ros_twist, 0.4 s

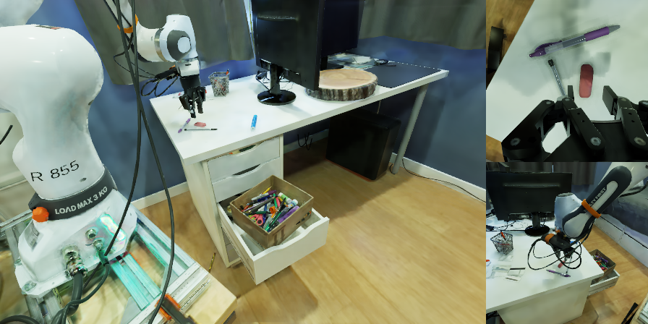R 504 294 60, -1 0 -100, 97 24 -1, 44. Camera -33 -487 432, 58 59 -57, 66 -74 -9

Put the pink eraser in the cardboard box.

twist: {linear: {x: 0.010, y: 0.008, z: -0.070}, angular: {x: -0.02, y: 0.00, z: -0.05}}
gripper: {position: 0.044}
